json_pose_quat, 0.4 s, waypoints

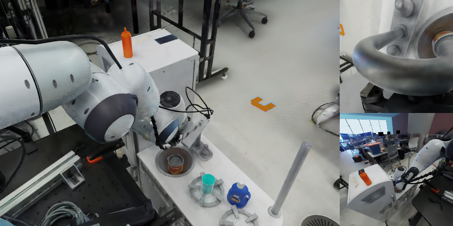R 661 288 51, 30 24 -92, -88 -30 -37, 45. Camera 190 -365 924, 40 62 -67, 84 -54 0
{"arm": {"position": [0.661, 0.288, 0.051], "rotation": [0.189, -0.805, 0.560, -0.056], "gripper": 0.045}}

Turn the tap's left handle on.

{"arm": {"position": [0.658, 0.283, 0.054], "rotation": [0.192, -0.806, 0.556, -0.060]}}
